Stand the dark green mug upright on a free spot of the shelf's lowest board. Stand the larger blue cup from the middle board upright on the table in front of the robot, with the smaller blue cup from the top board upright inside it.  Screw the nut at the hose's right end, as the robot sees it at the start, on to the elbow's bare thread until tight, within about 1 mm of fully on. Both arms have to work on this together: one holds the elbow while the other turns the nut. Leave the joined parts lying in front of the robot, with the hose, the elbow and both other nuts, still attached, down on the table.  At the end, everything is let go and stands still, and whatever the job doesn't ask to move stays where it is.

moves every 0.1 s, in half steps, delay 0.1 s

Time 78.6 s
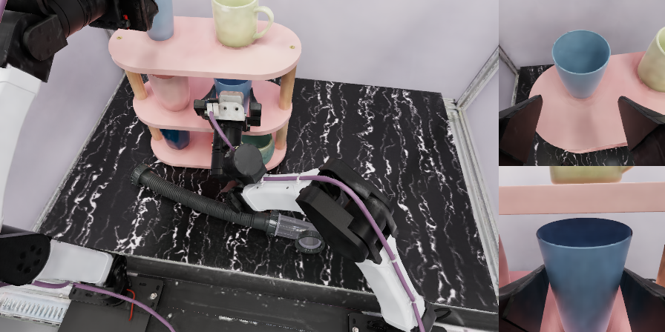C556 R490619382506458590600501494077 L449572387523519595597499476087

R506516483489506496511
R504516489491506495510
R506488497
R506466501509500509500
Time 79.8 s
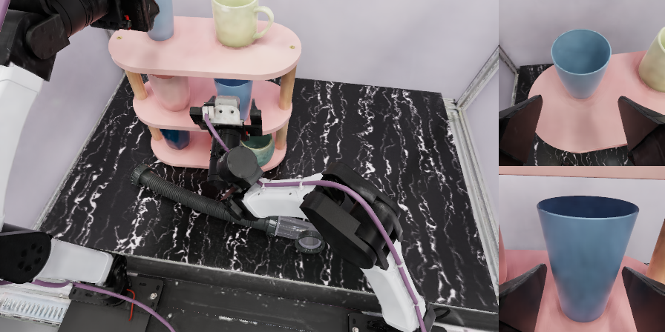C556 R490623380507471595600496492086 L450575389523522595597499476087

R505496521453502507500 L517482560
R509512523446504504500 L518468566510500497500
R511530523448504502500 L517456560514500496500
R513540518449504498500 L514450553516500496500
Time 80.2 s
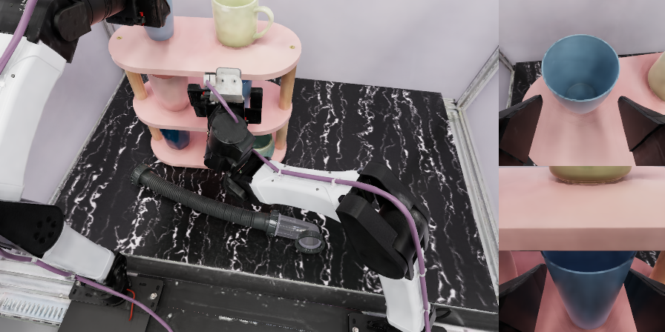C556 R489617383507489599600501493086 L452579400523526594597499476087

R516542510457506496500 L512450539516500496500
R515538506467504497500 L508450527516500496500
R514526500477504497500 L506450515516500496500
R514518500486504498500 L505452509516500496500
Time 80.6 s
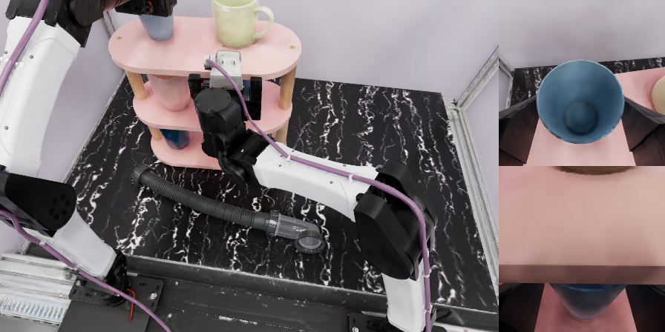C556 R489622384507505600600498493086 L454579405523526594597499476087

R514506502492504501500 L503452504514500496500
R513496504496504503500 L502452500514500496500
R513492504499504504475 L502454500514500496500
R511490504501504504475 L502460498512500496500
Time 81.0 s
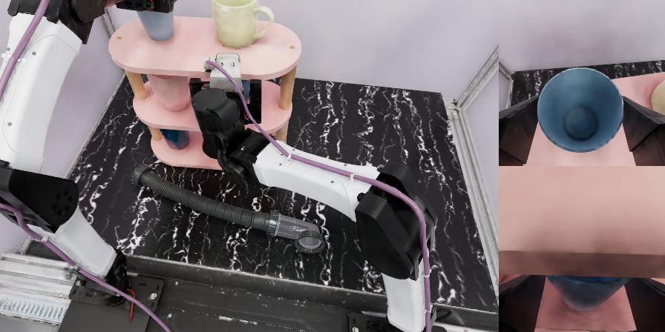C556 R490624384508509599600496493081 L454577406523525594597499476087

R509490503501504504481 L501462496512500496500
R506490499502502502488 L502464498512500496500
R504490499502502502488 L502474498508500497500
R504490499502502502488 L502484498
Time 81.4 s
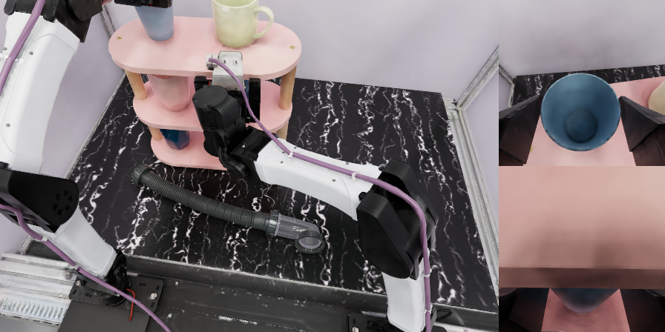C556 R490624384508510599600497492075 L454573406523521595597499476087

R504490497 L502490498504500499473
R503488495 L502498500502500500473
R502484488 L500500498500500500479
R501484480 L498498498498500500485
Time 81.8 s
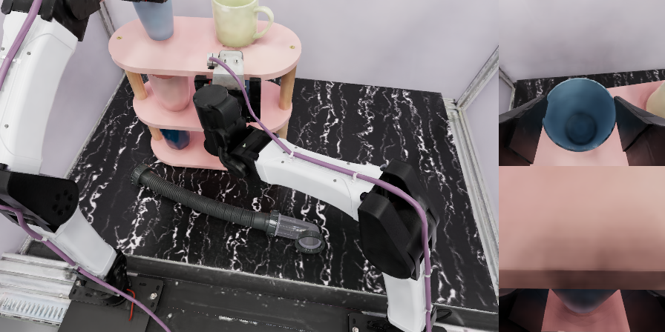C556 R490622384508509599600498492075 L454572406523519595597499476075

R498486460 L496490488498500500485
R493490442 L495482479498500500485
R489500427 L492482463
R486510421 L491488455
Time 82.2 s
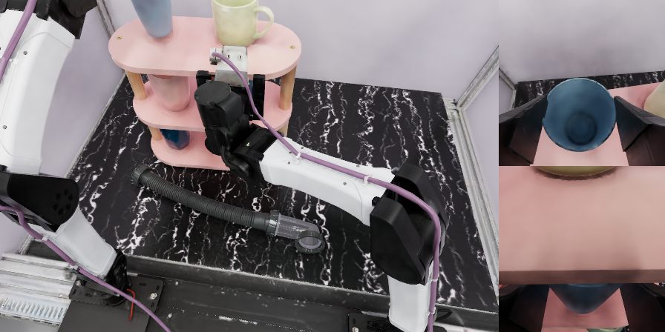C556 R492618379510508599600498490075 L454569405523517596597499476075

R487510427 L488492449
R495510450 L489488453
R498510460 L486480447
R497510466 L488480449
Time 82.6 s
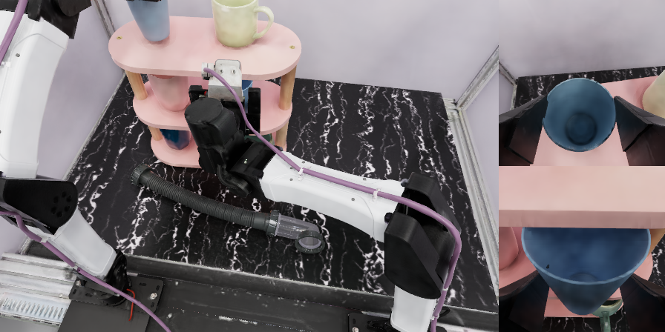C556 R490618371509509599600497491075 L453569401523520595597499476075

R497510464 L489484451
R495510464 L489490455
R495510466 L490498459
R496510472 L491506467
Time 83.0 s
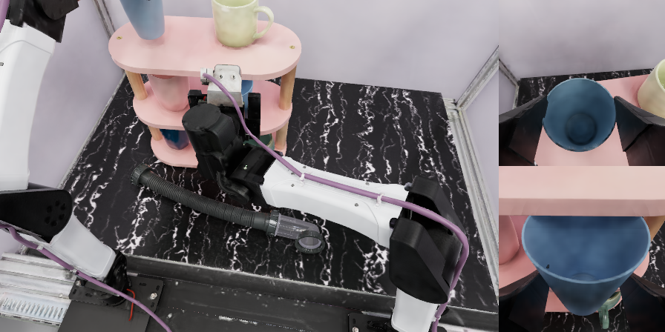C556 R490618368509509599600497491075 L451564396523517596597499476075

R496510472 L492514471494500501490
R496510472 L492518473492500501490
R496510472 L494518475492500501490
R494510477 L497514478494500501490
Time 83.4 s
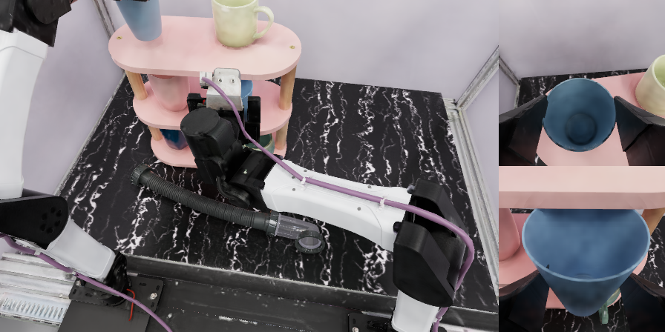C556 R490618366509509599600497491075 L451564394523517596597499476075

R495510482 L497514480
R496510486 L497516482494500501490
R496510486 L496514486
R496512486 L496514486
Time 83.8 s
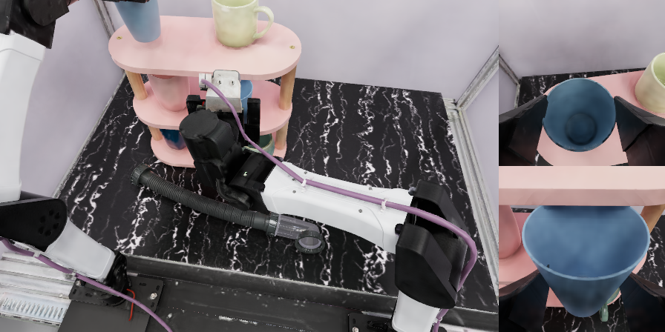C556 R490618365510508599600497491075 L451564393523517596597499476075

R496510488 L496514488
R497510494 L498514488
R498510500 L499510490
R498510502 L499506496
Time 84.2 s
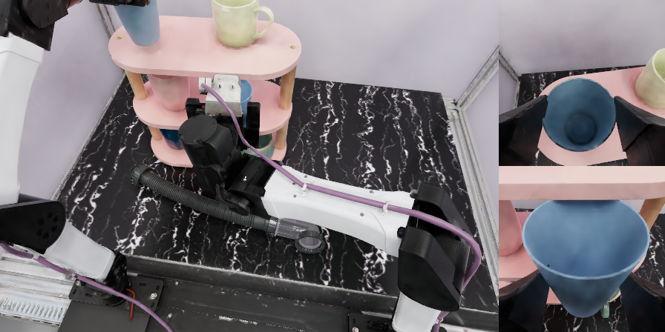C556 R489618363509508599600499491075 L450566392523519595597499476075

R498510502
R498510502
R498510502
R498510502
R500508502
R500508502
R500508502
R498508502
R498508500
R498506500
R498506500
R498506502
R498506500
R498506500
R498506500
R498506500
R498506500
R508510497
R517516493500498498490
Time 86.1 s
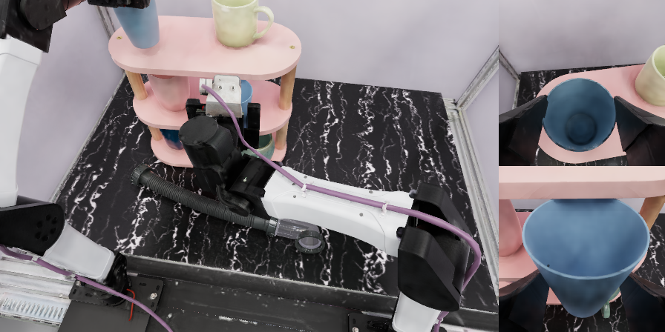C556 R489618363510508599600499491075 L450566391523519595597499476075

R542528486500494498490
R561522477500492502490
R554490480505490509490
R559466487509490519490
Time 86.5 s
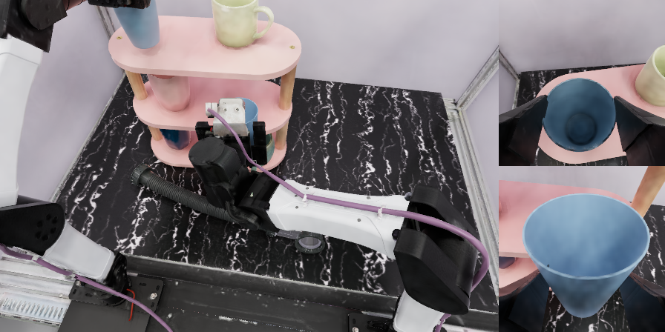C556 R496632359508513599599488494075 L450566392523520595597499476075

R562466493511490521490
R571490491509488517490
R574504497508488513490 L505496493
R569506504508486513490 L508494489500502500490
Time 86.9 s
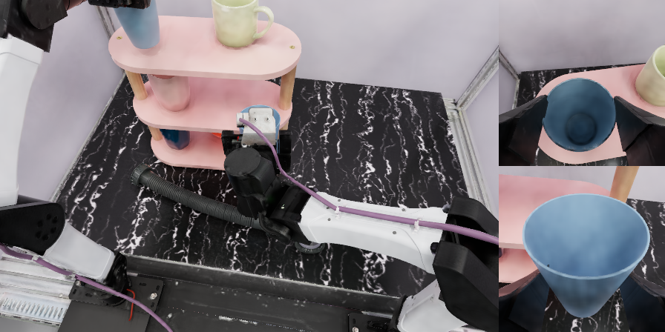C556 R508634357505513599600492496075 L450566392523520595597499477075

R566504508510484515490 L512492484
R563506513510482515490 L524490472500506500490
R559504517512480514490 L532486459500508500490
R556504520512480514490 L539480448500510500490
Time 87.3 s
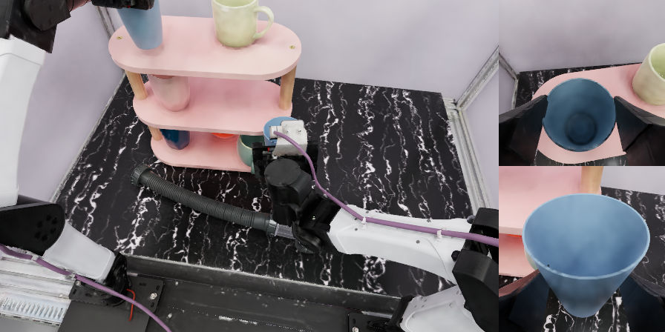C556 R522644358500515599600492501075 L455567390526521594596500474075

R552506525512478514490 L543474435502510500490
R549504527512478514490 L543466425504510497490
R547502529514476514490 L542460419506508497490
R543502532516476514490 L540458417506508497490
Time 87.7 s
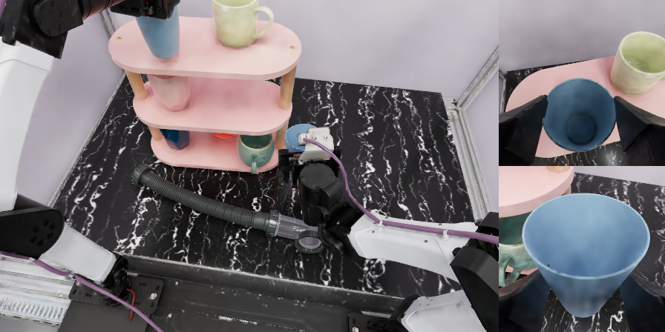C556 R533652361496517598600494505075 L464567384532523592594500467075

R542502534516474514490 L538458419508508497490
R536506537516474512490 L535466424506508497490
R534516539516474510490 L540474427504508497490
R532520540515474508490 L542478429504508497490
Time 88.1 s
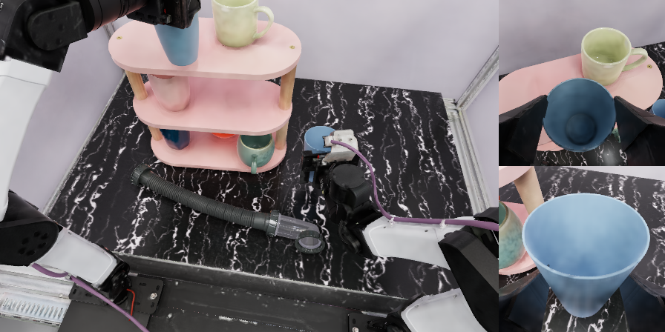C556 R546661366490517598599497510075 L476564373540521589591501459075

R528514536517474508490 L541480435504508497490
R519504534519476507490 L543484439503508495490
R511498531521476507490 L544488443503508495490
R504492528521478507490 L541492449503506495490
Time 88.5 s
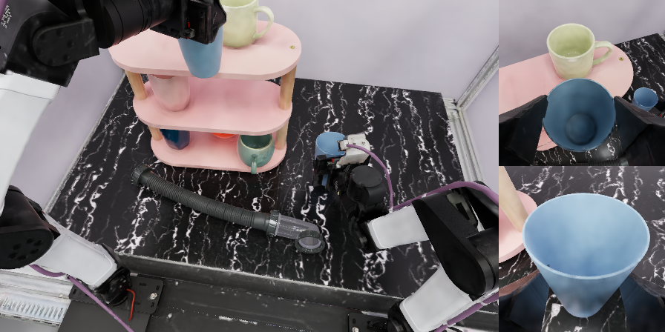C556 R552669370485518597599499515075 L485564366546521586588501453075

R497490521521482505490 L548500456502508498490
R494486515521486503490 L553508464502508498490
R491492509516488502490 L552508470503508495490
R493494507512492500490 L563520476501510496490
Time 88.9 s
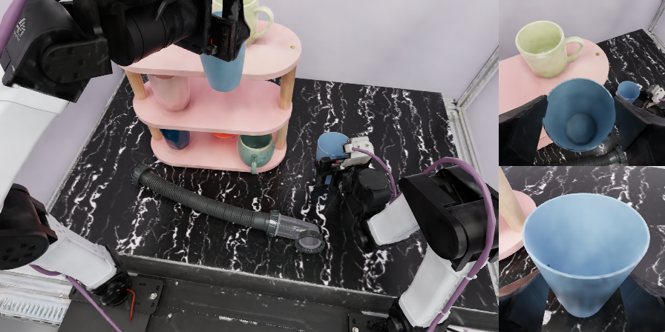C556 R552671372480513597598500520075 L495566359552521583585501447075

R497500505508494501490 L568526482501512496490
R496502503506494501490 L560518485503512493490
R496502503504494499490 L567522490503512493490
R498504500 L572528493503514493490
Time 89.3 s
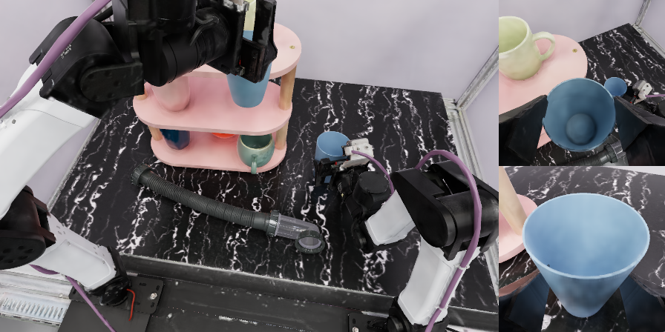C556 R552671373479509597598500521075 L504572356557522579581501441075

R498504500 L570526494503514495490
R498504500 L574534497503516495490
R498504500 L577538501503518495490
R500504500 L571534499503518495490
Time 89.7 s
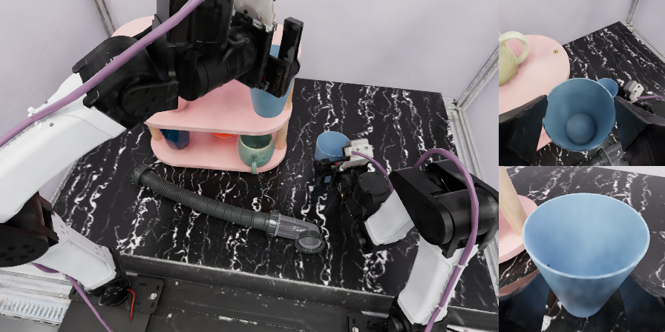C556 R552671373478509597598500522075 L514579356561522576578501437075

L573538503503518495490
R498504500 L577540503503520493490
L571536503503520495490
R500504500498500500514 L572542507503520495490
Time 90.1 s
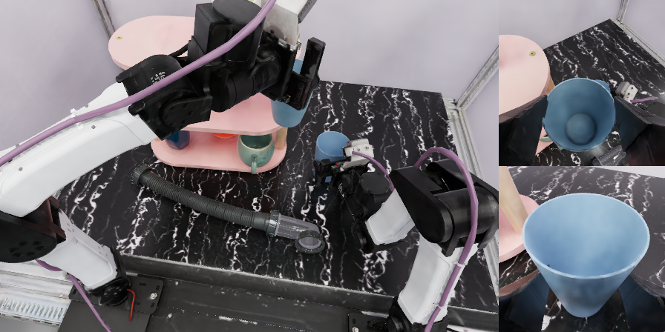C556 R552672373477509597597500523075 L524588358565522572574500433075

R500504500498500500513 L572544509505520495490
R500504500498500500512 L562540509505520495490
R501496494 L563544513506520497490
R504490487 L565544517506520497490
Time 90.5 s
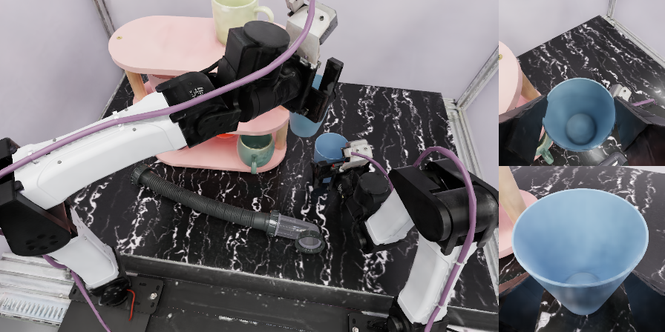C556 R552673372476511597597500524086 L533597359570523567569499428075

R506488483 L558538520505518495490
R509480466 L556546526506516497490
R511466454509502503500 L553550530506516497490
R513454452510502502500 L549542529505516495490
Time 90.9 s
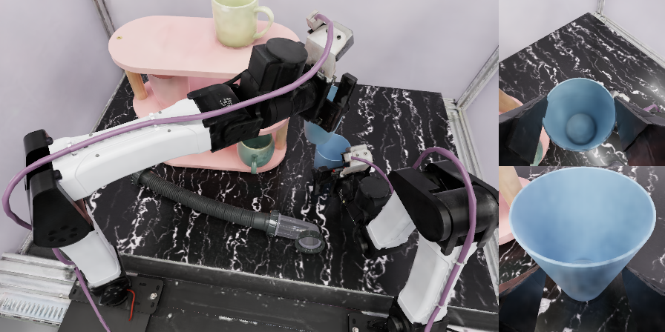C556 R553677367476517596597500524086 L542605363575523563565499424075

R519434455515502504500 L551548529505516495490
R526424456515502504500 L551550531505516495490
R528432457513502504500 L547544529507516495490
R541436464502500502500 L547544531506516497490
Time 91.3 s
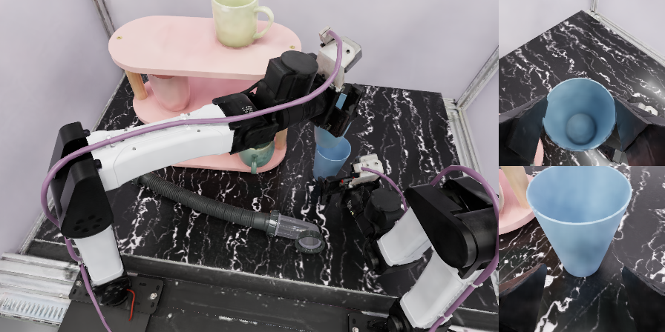C556 R557670359478513597597500523086 L549615367578522559561498420075

R550442472494500499500 L543544532506516497490
R545458479488498498500 L534528523506514497490
R546464485481496497500 L527510518507512495490
R539482492473492494500 L520488511509510493490
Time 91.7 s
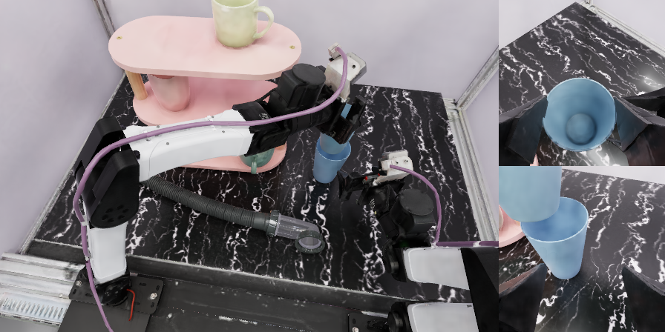C556 R565659355480510597598500520086 L554627371580525555557498418075

R545480501471494494500 L516476510509508491490
R527472502481492497500 L512476510509508493490
R518476499485492496500 L507480509507506495490
R514482498486492498500 L505480509508506497490
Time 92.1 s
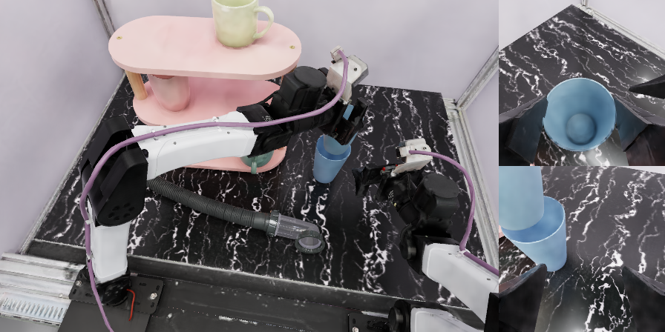C556 R572657356480522595598501521086 L556626371581523554555498417075

R520470501491494497500 L503478508506504497490
R521452507497496496500 L503476508506504497490
R515450508501496496500 L503476508506504497490
R509454507503494495500 L503476508505504495490
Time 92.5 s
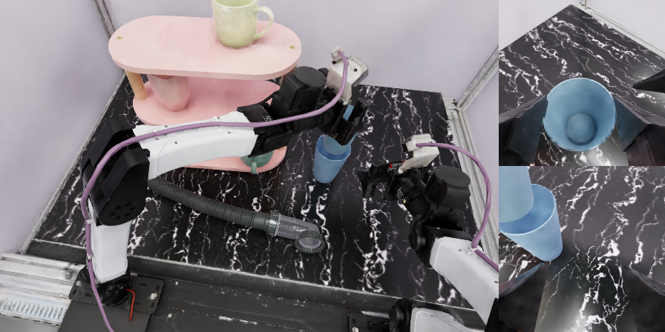C556 R576656355479530593598503521086 L556626372582522553555498416075

R509458507503496495500 L503480504506502497490
R513456506505496495500 L502486502
R514450510505498495500 L502490500
R512448510508498497500 L502494498
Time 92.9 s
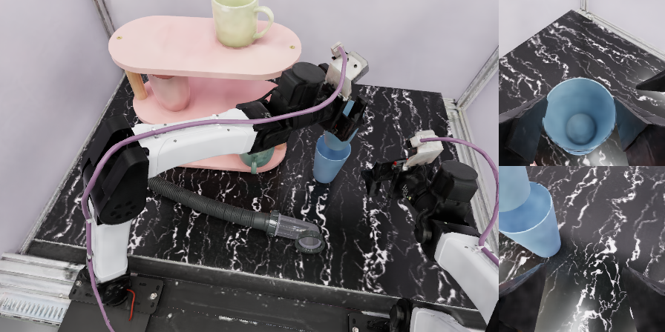C556 R578656355478533592598503522086 L556624373583520553554500416075

R505450509510496497500
R503456508510496497500
R501458508512498496500
R501456510512498496500
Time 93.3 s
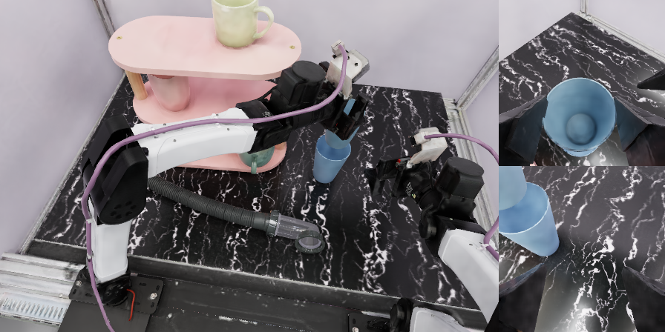C556 R579656355478535591597504522086 L556623373583520553554500416075

R502454512514498496500
R502454512514498496500
R501456510514498496500
R501470508510500497500
